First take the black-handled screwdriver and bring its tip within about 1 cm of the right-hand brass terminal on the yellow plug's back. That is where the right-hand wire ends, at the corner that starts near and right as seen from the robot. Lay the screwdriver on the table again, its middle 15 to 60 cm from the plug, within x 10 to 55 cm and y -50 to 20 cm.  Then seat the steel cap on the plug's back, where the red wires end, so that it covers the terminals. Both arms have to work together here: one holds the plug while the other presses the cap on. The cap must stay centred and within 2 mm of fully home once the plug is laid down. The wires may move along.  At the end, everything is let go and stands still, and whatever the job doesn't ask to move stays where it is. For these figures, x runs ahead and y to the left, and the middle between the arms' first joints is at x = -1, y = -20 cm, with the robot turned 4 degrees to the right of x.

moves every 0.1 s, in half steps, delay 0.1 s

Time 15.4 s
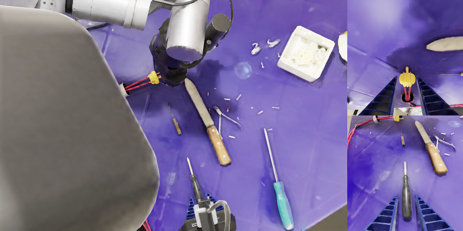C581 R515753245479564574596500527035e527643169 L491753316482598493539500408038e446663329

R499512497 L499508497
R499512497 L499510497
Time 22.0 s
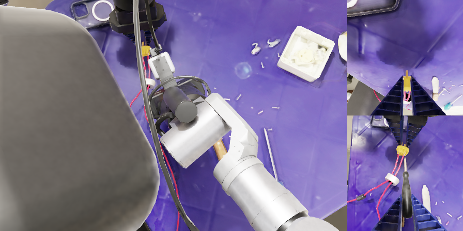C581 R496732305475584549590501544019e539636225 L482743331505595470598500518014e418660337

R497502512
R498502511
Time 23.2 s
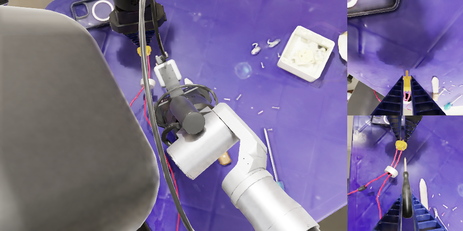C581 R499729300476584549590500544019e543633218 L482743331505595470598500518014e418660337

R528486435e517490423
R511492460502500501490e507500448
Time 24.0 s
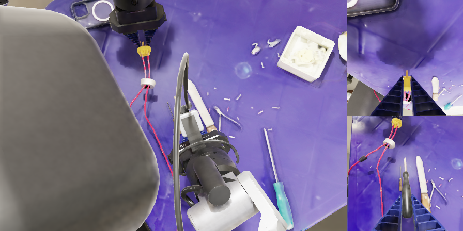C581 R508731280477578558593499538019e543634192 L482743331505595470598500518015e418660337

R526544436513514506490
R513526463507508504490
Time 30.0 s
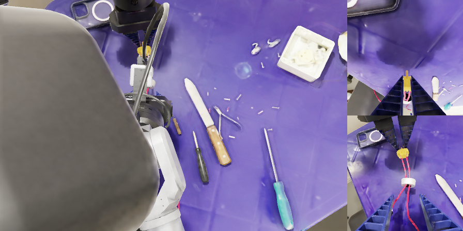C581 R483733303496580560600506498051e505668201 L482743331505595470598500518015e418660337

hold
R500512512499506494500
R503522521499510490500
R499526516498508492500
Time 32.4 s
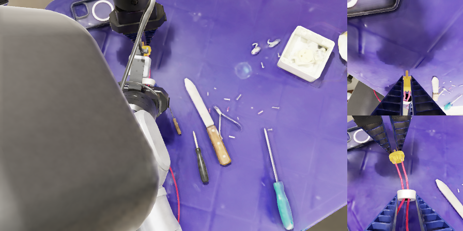C581 R485741309507580560599498490035e501668210 L482743331505595470598500518015e418660337

R499500509511492502490
R500498519520482505490
R503500518523478505490
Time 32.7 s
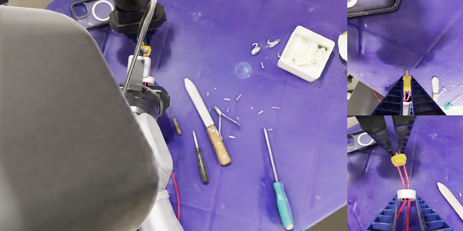C581 R484741311503577564600501494035e503668208 L482743331505595470598500518015e418660337

R503498521523480505490
R500500519521480504490
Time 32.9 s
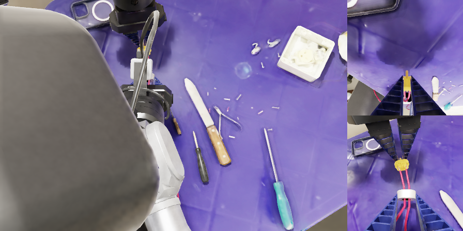C581 R484740313496570571600503502035e506667206 L482743331505595470598500518015e418660337

R502500520523480505490
R502502520523480505490
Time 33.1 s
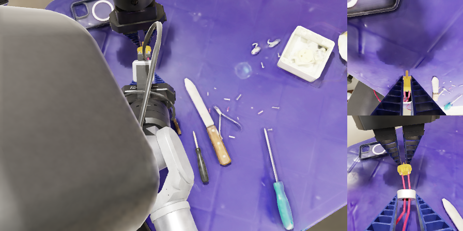C581 R484740316489564576599505510035e509666206 L482743331505595470598500518014e418660337

R502502523522480502490
R499502528515486502490
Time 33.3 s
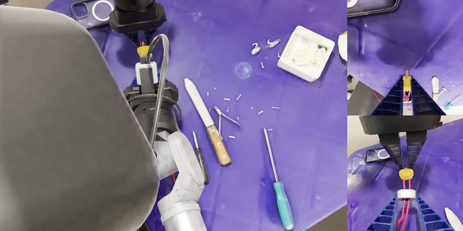C581 R484739318483557580598505518035e512664207 L482743331505595470598500518014e418660337

R497502531506492501490
R495500530
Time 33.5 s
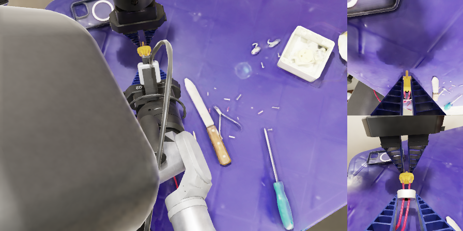C581 R484740321479553582597505522035e513664209 L482743331505595470598500518014e418660337

R497502524
R497500520
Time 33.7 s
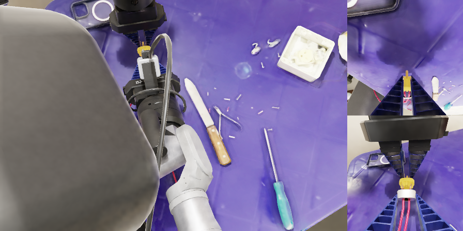C581 R483740324478553582597505523035e514663213 L482743331505595470598500518015e418660337

R497498520
R496498521
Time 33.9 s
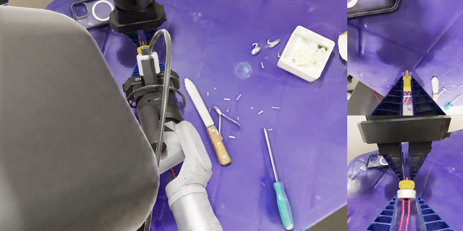C581 R483740325478553582597505523035e513663215 L482743332505595470598500518015e418660337

R494496525502500497490 L499500497496500500490
R495492527 L499500497494500499490
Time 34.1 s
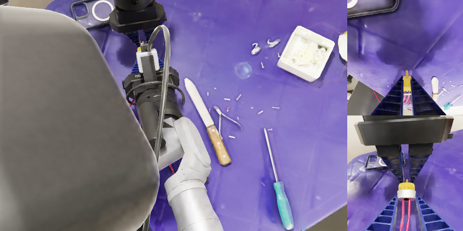C581 R483741327478553582597505523035e512663216 L482743332505595470598500518014e418660337

R495490527502500497490 L501498494494500499490
R498488522 L503498488494500499490
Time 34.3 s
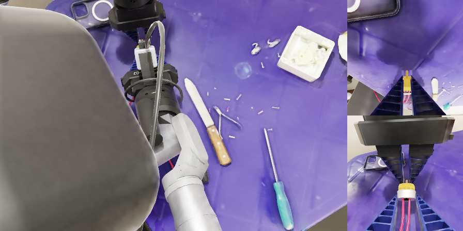C581 R482741328479554582597504523035e511663218 L482744333506595469598500518014e418660338

R495486523 L503498483493502500490
R496484526 L504496482491502499490
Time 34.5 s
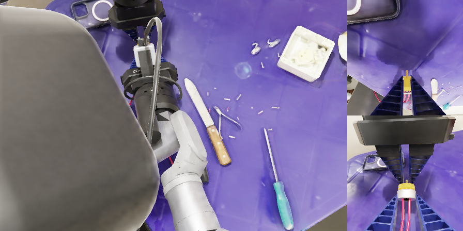C581 R482741329480555581597503522035e511663219 L482744334506595469598500519015e418659338

R493484526 L504496479491502499490
R492482524 L501496475491502499490
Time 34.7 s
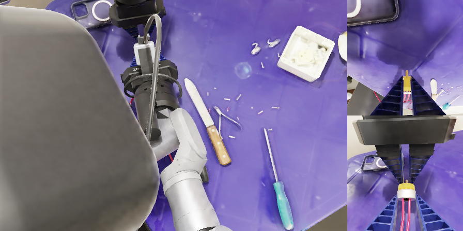C581 R482741330480555581597503522035e511663220 L482744335506595469598500518015e419659338

R492482524505500503490 L501496472489502498490
R491480525504500505490 L502496471489502498490
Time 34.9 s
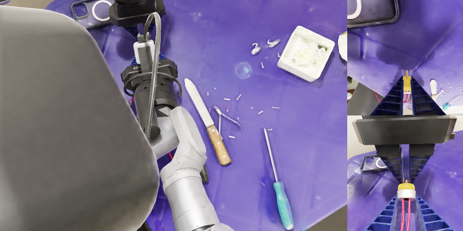C581 R482741331480555581597503522035e510663221 L482744335506595469598500518015e419659338

R491480525504498505490 L503496469489502498490
R491478525507498507490 L503496469487502499490
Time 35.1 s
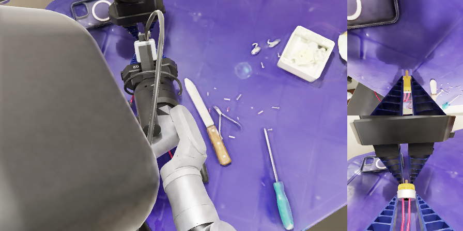C581 R482742331480555581598504522035e511662222 L482744336506595468598500518015e419659339

R491476525509500508490 L502496466487502499490
R491476525511498505490 L502496466487502499490
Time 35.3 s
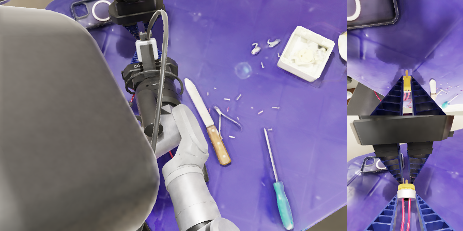C581 R482742332479555581597506522035e511662223 L482744336507594467598499519014e419659339

R490476524513498501490 L502496463485502498490
R491476523514498497490 L502496463484502499490
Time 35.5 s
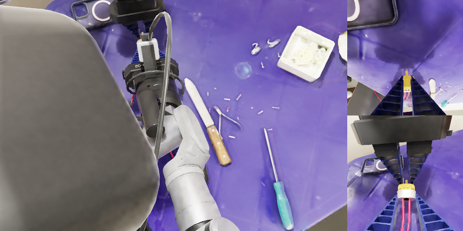C581 R482742332478553582597506522035e510662223 L482744336507594466598499519014e420659339

R492474521515500495490 L502496463486502500490
R491474523513500501490 L501496465487502499490
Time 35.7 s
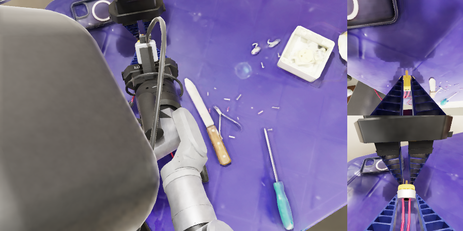C581 R482742332479551583597503523035e509663222 L482744336508593464598499519015e420659339

R489474521512500507490 L499496467487502499490
R491474523510498506490 L501496468488502500490
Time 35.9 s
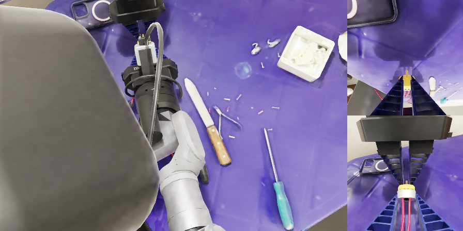C581 R482742332479550584597502522035e507664221 L482744336508592462598499519015e420659339

R490474520509498505490 L499498467490502501490
R490474520507498504490 L499498467493502500490
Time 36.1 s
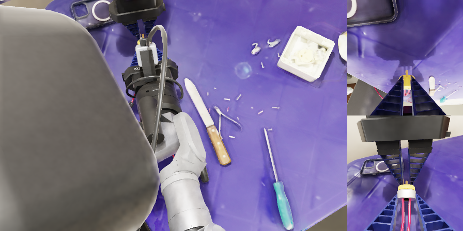C581 R482742332479548585597503523035e507664221 L482744336508592461598499519014e420659339

R490474520506500501490 L501498468493502500490
R492474521506500501490 L501498468491504499490
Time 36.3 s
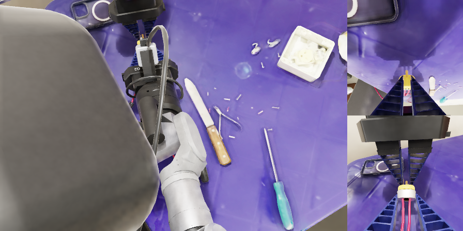C581 R482742332478549585597504523035e507664221 L482744335508592462598500519014e420659339

R492474521508498503490 L501498468491504499490
R491474523508498503490 L501498468493502500490
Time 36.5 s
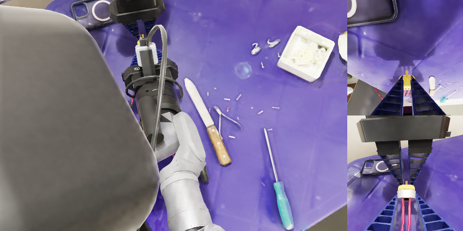C581 R482742332479549585597503522035e507664221 L482744335508592461598499519014e420659339

R491474523508498503490 L500498469493502500490
R490474520507500504490 L500498469491502499490
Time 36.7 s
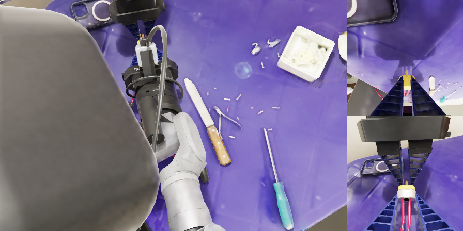C581 R482742332479548585597503523035e507664221 L482743335508592462598499519014e420659339

R490474520505500503490 L501498468491502499490
R490474520506500501490 L501498468492502502490
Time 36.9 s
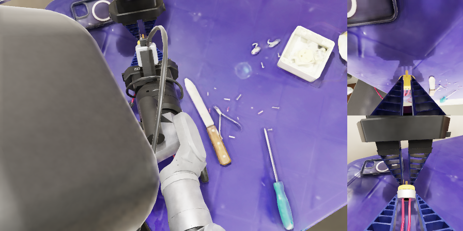C581 R482742332479548585597503523035e507664221 L482744335508592461598499519014e420659339

R492474521508498503490 L501498468493502500490
R490476520508498503490 L500498469491504499490
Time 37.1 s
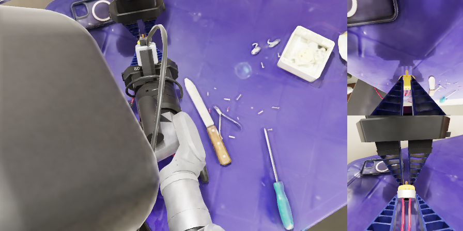C581 R482742332479549585597503522035e507664221 L482743335508592461598500519014e420659339

R490476520508498503490 L500498469491504499490
R490474520506498501490 L500498469493502500490
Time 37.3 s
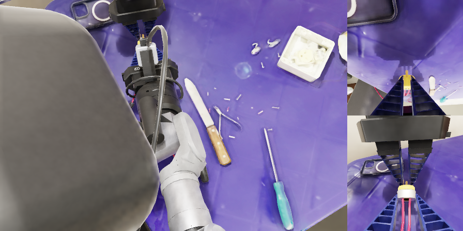C581 R482742332479548585597503522035e507664221 L482743335508592461598499519014e420659339

R490474520506498501490 L500498469493502500490
R490474520508498503490 L500498469493502500490
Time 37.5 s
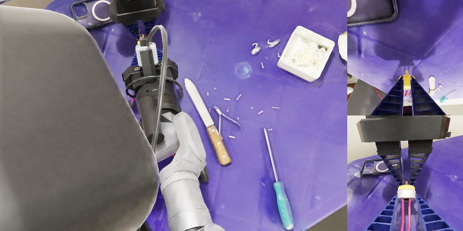C581 R482742332479548585597503522035e507664221 L482743335508592461598499519014e420659339

R490476520507498504490 L500498469493502500490
R490476520507498504490 L500498469493502500490
